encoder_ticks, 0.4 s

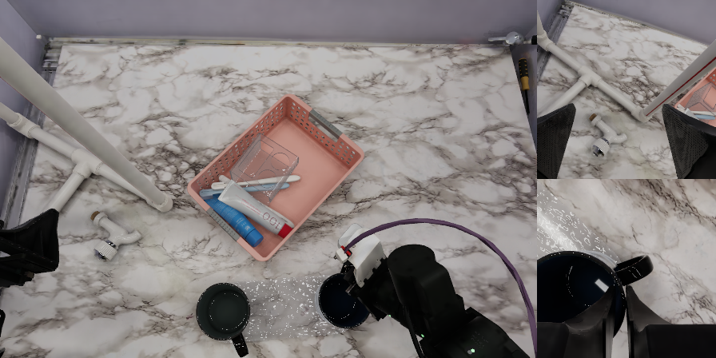R joints 31 59 32 -23 -10 -14, 209 -149 83, 45 49 -75, 75 -66 2, 10. L joints 16 32 41 -20 13 -14, 255 335 272, 98 6 -20, 11 -96 27, 86. Camera 148 0 756, 34 1 -94, 2 -100 0
2398,2715,2412,1791,1931,1887,10,2235,2415,2511,1826,2196,1889,86

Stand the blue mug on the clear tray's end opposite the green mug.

2406,2723,2514,1635,1944,1887,34,2235,2415,2511,1826,2196,1889,86
